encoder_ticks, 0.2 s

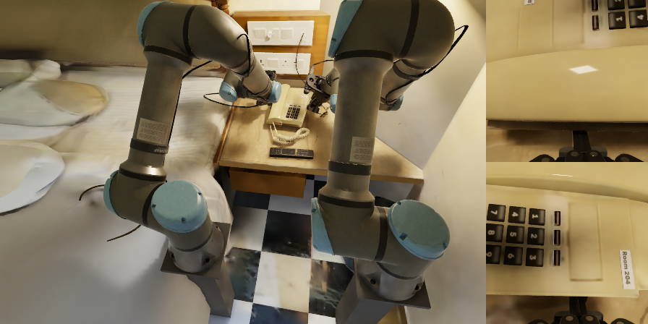R joints 87 -46 102 -167 -68 275, 709 -51 56, 37 38 -85, 93 -13 34, 0. L joints 76 -44 96 -164 -106 83, 731 124 55, 27 -37 -89, -93 13 -34, 0. Camera -338 3 851, 65 17 -74, 16 -98 -8
3038,1522,3209,151,1277,5172,0,2907,1549,3135,182,847,2994,0

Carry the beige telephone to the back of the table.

3038,1546,3194,141,1282,5171,0,2906,1572,3118,173,842,2995,0
